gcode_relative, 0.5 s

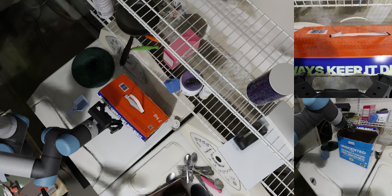R 556 -220 310, 78 8 -63, 9 -100 -2, 85. Camera 523 -465 1448, 15 17 -97, 77 -64 0

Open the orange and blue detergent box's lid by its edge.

G91 G1 X47.3 Y3.8 Z69.0 A-1.8 B16.7 C-0.2 S84.9
